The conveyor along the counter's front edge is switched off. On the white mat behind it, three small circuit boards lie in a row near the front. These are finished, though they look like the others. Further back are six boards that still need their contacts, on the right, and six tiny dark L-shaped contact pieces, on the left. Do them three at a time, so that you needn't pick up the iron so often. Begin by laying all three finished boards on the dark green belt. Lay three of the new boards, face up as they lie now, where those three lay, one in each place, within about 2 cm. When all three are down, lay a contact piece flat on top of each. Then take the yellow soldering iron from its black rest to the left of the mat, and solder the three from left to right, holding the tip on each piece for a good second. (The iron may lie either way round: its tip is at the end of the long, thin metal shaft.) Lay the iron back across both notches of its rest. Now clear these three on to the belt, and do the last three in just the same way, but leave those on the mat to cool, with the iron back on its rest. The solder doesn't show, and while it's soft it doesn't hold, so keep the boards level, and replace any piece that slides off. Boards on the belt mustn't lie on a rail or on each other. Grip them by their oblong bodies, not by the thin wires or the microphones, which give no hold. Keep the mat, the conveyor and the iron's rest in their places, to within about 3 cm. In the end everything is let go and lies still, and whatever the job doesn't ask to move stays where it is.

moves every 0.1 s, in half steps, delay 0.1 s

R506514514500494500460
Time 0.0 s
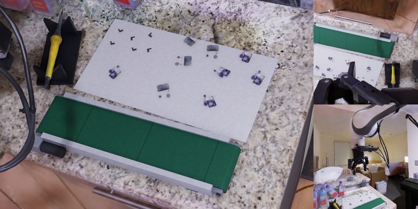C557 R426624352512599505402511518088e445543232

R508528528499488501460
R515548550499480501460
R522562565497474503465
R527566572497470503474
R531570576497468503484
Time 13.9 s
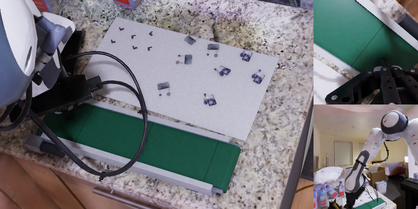C557 R427704380501600499403500474000e447554303

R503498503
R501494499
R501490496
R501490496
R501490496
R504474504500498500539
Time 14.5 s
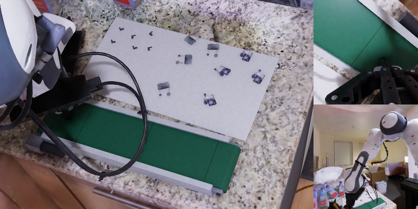C557 R427705381501600499403500474000e446555304

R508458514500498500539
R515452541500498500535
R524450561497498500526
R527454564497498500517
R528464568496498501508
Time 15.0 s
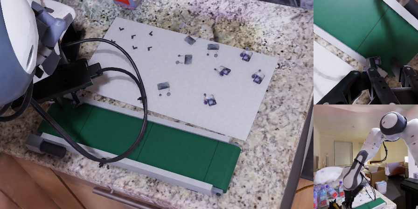C557 R429700388501600501403501475035e447555304

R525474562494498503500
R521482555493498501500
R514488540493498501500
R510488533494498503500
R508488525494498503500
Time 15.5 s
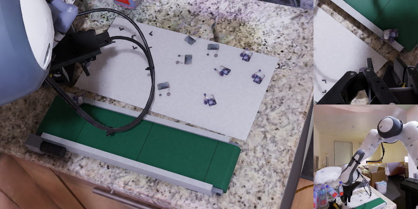C557 R433697400502600501403502475039e448558308

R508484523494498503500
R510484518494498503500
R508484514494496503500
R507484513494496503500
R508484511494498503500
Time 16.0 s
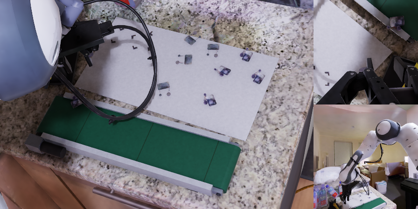C557 R434697405502600502403502475039e448560310

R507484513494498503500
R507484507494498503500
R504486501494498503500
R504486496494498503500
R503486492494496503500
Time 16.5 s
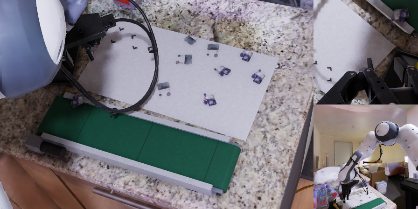C557 R435696408502600502403502475039e449561312

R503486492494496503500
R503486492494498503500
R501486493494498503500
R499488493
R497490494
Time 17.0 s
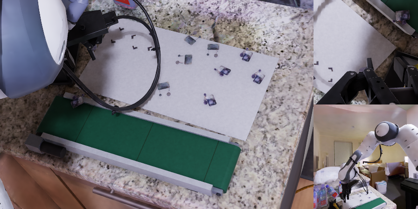C557 R436696407502600499403501474039e449561312

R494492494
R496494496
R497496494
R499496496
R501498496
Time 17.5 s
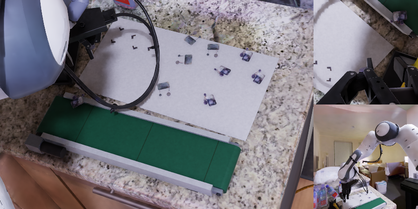C557 R435695407501600499404500473039e449561311

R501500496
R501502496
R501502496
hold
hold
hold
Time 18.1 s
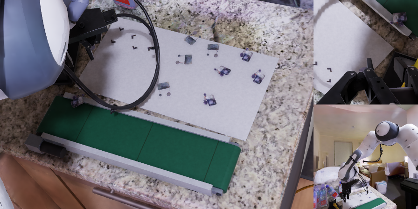C557 R435695407501600498404500474039e449561311

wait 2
R497502486503498497500
R496502470504496496500
R492504446506490492500
R489504429507486487500
R489500441507486487500
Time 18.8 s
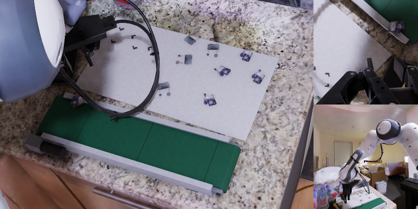C557 R434696401502600498405502470039e449559308

R490500442509488489500
R496500450509490489500
R500502458509492489500
R503510466509494489500
R502514476509494492500
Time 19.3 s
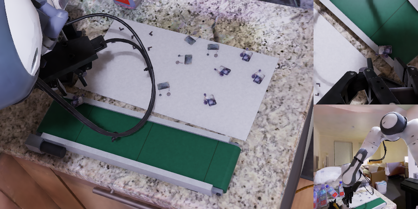C557 R432697390507600500407507463039e447555303

R501516484509496492500
R501512493507496493500
R503512500506498494500
R503512506507498496500
R503512508507500496500
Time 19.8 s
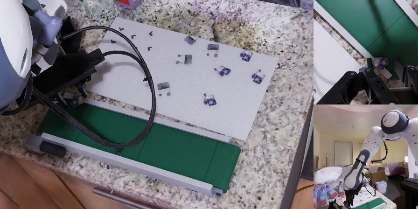C557 R432699386510600502409509461039e446554302

R503512511507500496500
R501512513506500497500
R500514514506500497500
R500516514
R500514514
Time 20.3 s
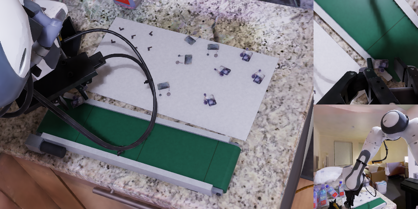C557 R432700386510599502409510461039e446554302

R500514514
R501512516
R500512517
R500512517
R499512513
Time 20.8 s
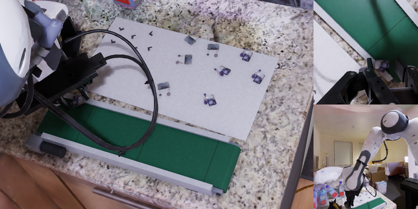C557 R432700386510599503409511461039e446554302

R497510511
R499506510
R500500508
R501498507
R501498504
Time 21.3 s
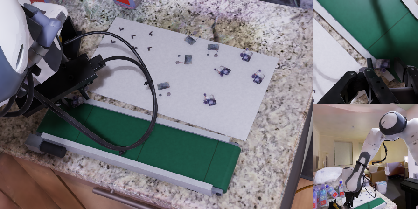C557 R432702388511599505409512461039e445555304

hold
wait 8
R500504494
R500508492
R500510492
R500512492
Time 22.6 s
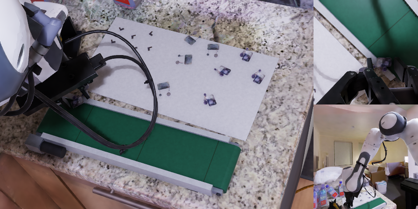C557 R432702388511599505409512461039e445555304

R500512494
R499510496
R499506499
R497504500
hold
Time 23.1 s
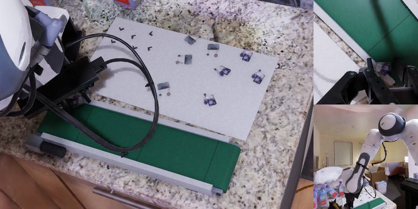C557 R432704387511599504409512460039e445556305

hold
hold
hold
hold
hold
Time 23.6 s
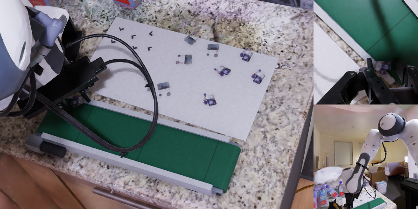C557 R432704387511599504409512461039e445556305

hold
hold
R501500496499500499461
R501498496499500499461
R501498496499500499464
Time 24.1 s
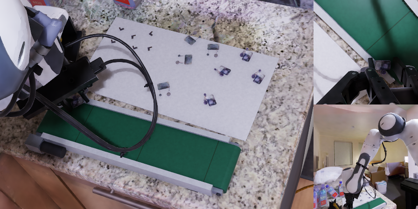C557 R431704387511599505409512461026e445556305

R504498496499500499474
R501498496497500500479
R501498496497500500479
R500482492497504503479
R500464489496508504490
R490460467494516508490
R483458455493520513490
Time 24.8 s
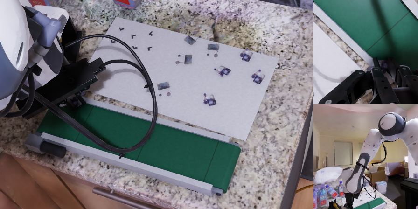C557 R432703387511599504408512463021e445556304

R478462449494520514490
R479474450496520513490
R483484458496518513490
R483490466497516511490
R486492477499512510490
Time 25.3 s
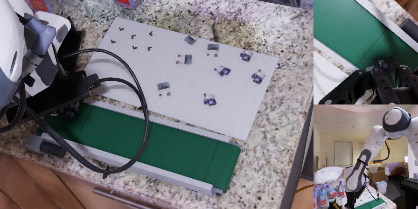C557 R429701378505600500404505473021e446552300

R487494490500510508490
R489498497503508508490
R489498503503506508490
R490500504504506507490
R490500507503504506490
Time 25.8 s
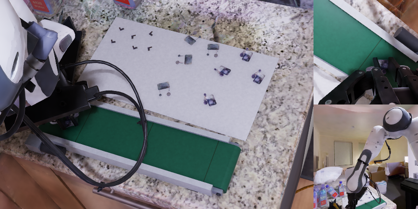C557 R429703375503600498403502478021e446552299

R489500508503502506490
R489500511503502506490
R487500513503502506490
R487502513503502506490
R487500513503502506490
R487500513503502506490
R489498514503502506490
